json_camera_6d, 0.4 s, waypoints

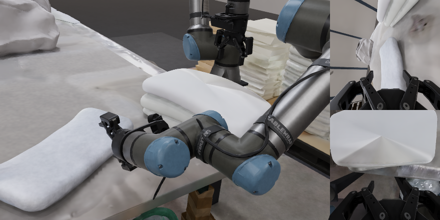R 235 -172 1184, -6 89 44, -65 -37 67, 88. L -148 76 872, -50 -4 87, 35 90 24, 88. Camera 563, 5 -89 -45
{"right": {"position": [0.235, -0.172, 1.184], "rotation": [-0.759, 0.250, -0.601, -0.648, -0.370, 0.665], "gripper": 0.088}, "left": {"position": [-0.148, 0.076, 0.872], "rotation": [0.794, -0.424, 0.436, 0.350, 0.905, 0.243], "gripper": 0.088}}

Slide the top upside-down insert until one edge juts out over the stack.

{"right": {"position": [0.250, -0.160, 1.185], "rotation": [-0.749, 0.257, -0.611, -0.661, -0.367, 0.655], "gripper": 0.088}, "left": {"position": [-0.148, 0.076, 0.872], "rotation": [0.796, -0.420, 0.436, 0.340, 0.906, 0.253], "gripper": 0.087}}
